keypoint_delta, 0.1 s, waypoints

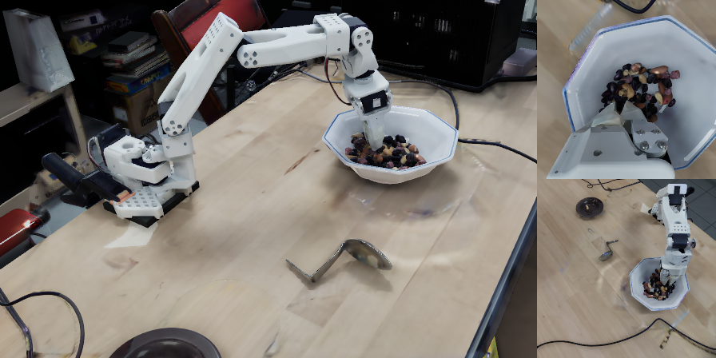R 118 393 648, 19 98 5, 20 1 -98, 13. Camera 430, -4 57 82, 100 7 0

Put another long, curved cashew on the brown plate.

R502503500497500500497500500
